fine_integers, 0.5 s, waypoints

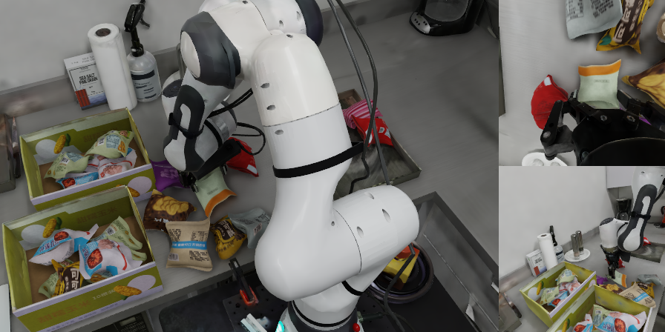R 515 38 42, -7 -14 -99, -20 97 -12, 87. Camera -301 267 1103, 59 -25 -76, -40 -92 -1
51530,3776,4229,2983,-30324,2045,8738

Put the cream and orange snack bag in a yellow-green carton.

51780,3669,1488,2970,-30566,1918,8717
